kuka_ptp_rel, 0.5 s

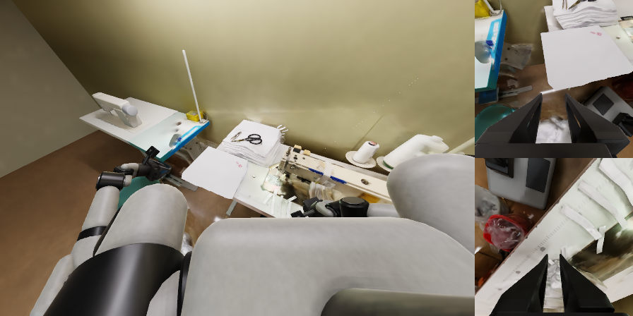R joints -7 88 -59 -138 -37 32 -40, 272 -243 49, 9 2 -100, 96 28 9, 19. L joints 21 47 35 -107 11 25 -67, 475 433 148, 58 -44 -68, -61 -79 -1, 39. Torso joints 693. Base. Camera 63 61 669, 68 2 -74, 0 -100 -2

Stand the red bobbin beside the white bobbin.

R: PTP_REL {A1 0.54, A2 9.57, A3 -1.02, A4 2.22, A5 2.75, A6 -7.50, A7 9.22}
R: GRIP(19.9)
L: GRIP(39.6)
